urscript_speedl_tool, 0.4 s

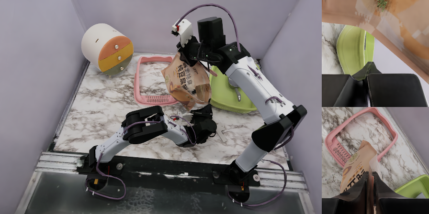R 93 489 557, -54 50 68, 62 -31 72, 8. L 239 723 465, 15 8 99, 1 -100 8, 0. Camera 827, 1 84 54, 100 -1 0

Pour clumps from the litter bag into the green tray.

speedl(in_tool([0.000, -0.002, -0.002, 0.01, 0.00, 0.01]), a=5) # right
rq_move(255) # right
speedl(in_tool([0.001, 0.001, 0.001, 0.00, 0.00, 0.00]), a=5) # left
rq_move(255) # left
